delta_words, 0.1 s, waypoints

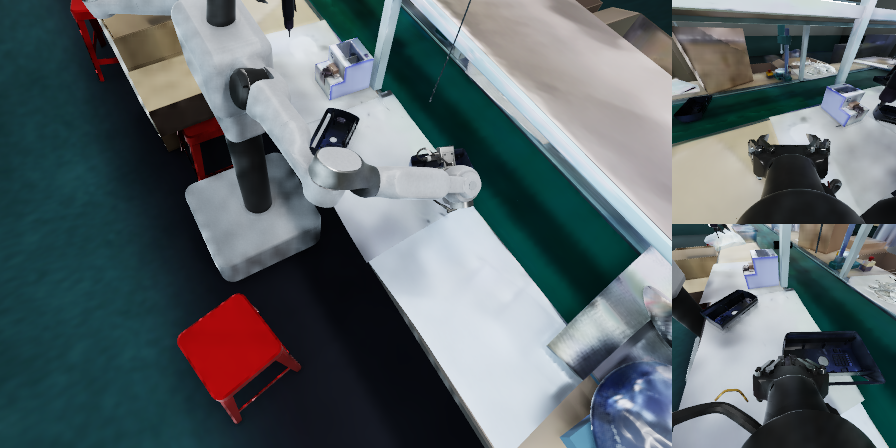R 319 1024 737, -14 76 63, 97 0 22, 12. L -213 935 1484, 81 58 8, 11 -1 -99, 88. Camera 1102, 5 88 47, 100 -6 0

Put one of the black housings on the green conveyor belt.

R right 41 down 2 away 31 tipnear 1 cw 5 close 12
